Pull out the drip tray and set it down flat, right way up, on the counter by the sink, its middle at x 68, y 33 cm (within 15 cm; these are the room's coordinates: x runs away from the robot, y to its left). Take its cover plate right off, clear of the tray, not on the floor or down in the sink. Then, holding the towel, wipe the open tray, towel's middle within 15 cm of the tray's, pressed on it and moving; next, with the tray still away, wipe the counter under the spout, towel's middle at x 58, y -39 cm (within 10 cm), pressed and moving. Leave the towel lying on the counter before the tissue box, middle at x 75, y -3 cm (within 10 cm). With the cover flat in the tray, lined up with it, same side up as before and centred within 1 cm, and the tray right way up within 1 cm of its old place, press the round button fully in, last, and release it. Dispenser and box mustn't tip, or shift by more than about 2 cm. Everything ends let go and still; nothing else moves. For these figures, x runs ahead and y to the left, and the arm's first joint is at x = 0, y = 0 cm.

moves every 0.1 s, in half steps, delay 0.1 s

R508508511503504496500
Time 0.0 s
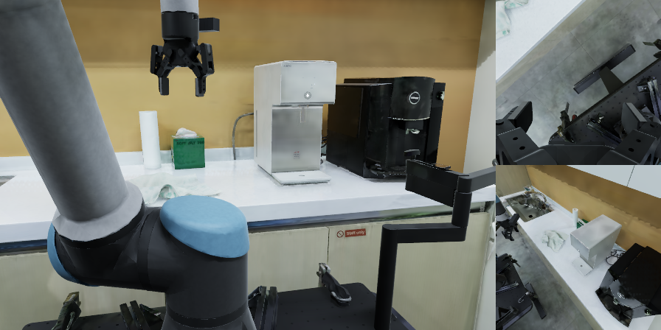C513 R463506449498600500588501452085

R519514524505508493500
R544536556514520484500
R562550578519530476500
R582570602524540469500
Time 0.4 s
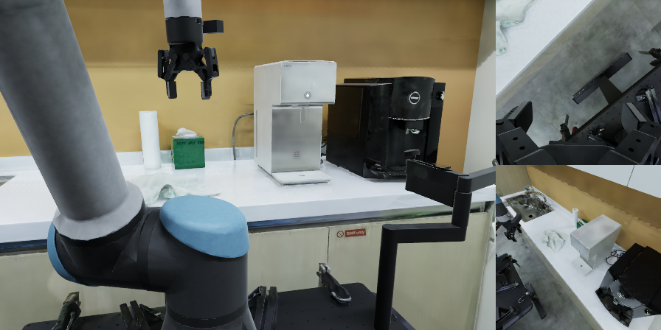C513 R468509456505600506584499446085

R588574609527542465500
R592580616528544463500
R592578616528544463500
R592580616526544463500
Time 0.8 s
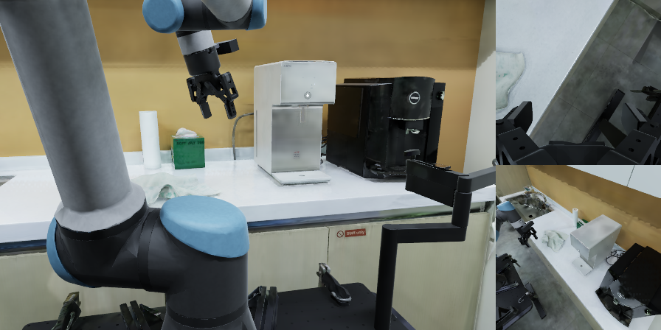C513 R484521476530594518566494425085

R594580616529544464500
R593580614529544464500
R593580614529544464500
R589586611523540467500
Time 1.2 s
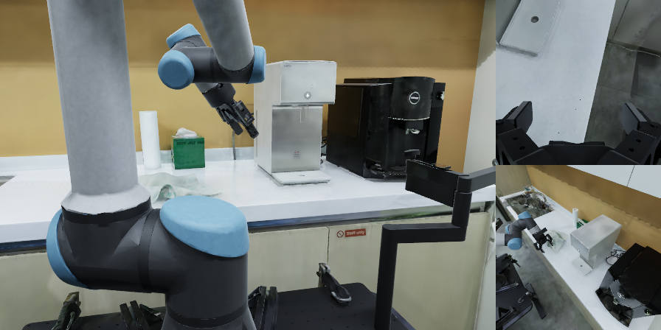C513 R502534498556580523541497409085

R586588610521534471500
R576592595511522483500
R569594583507512492500
R548572556
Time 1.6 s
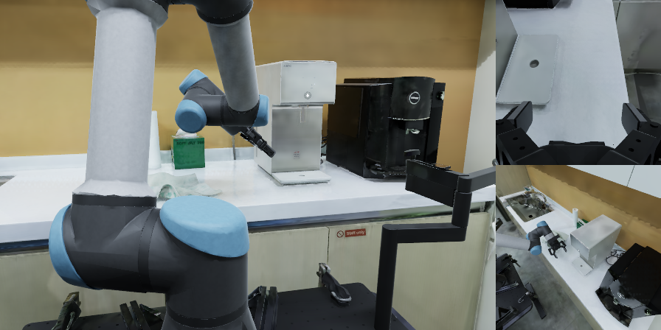C513 R517550517572567519523503403085

R531552538
R512524514
R507514505
R502504499
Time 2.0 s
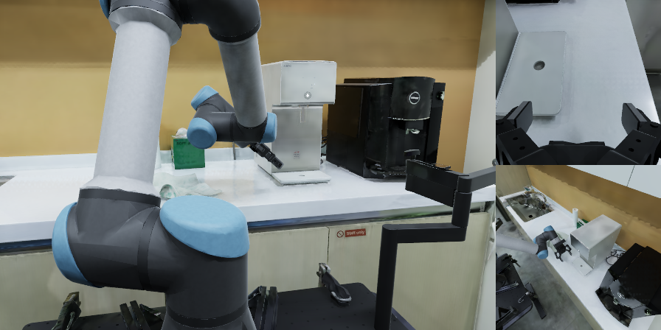C513 R522558523572567519522504402085

hold
hold
R501504497
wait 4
R511506512498500501460
R522512524498500501460
R547522554500500500460
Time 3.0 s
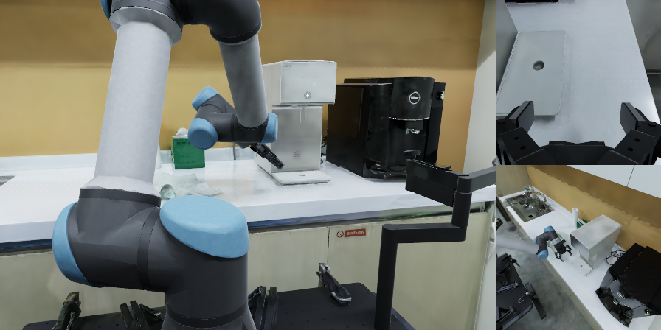C513 R523559524572567518522504402074

R564530573500500500473
R559528568500500500488
R543520550
R519508524
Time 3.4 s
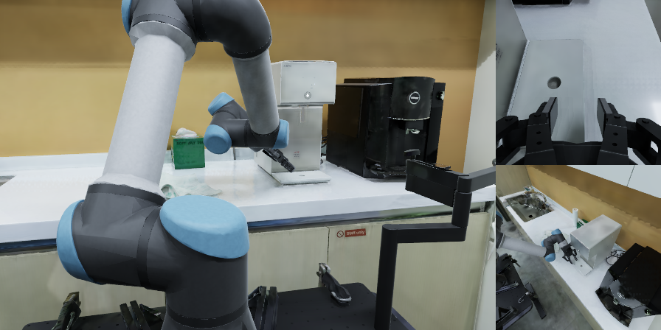C513 R533564536572567518522503402039

R509502513
hold
hold
R513504502
R523508506
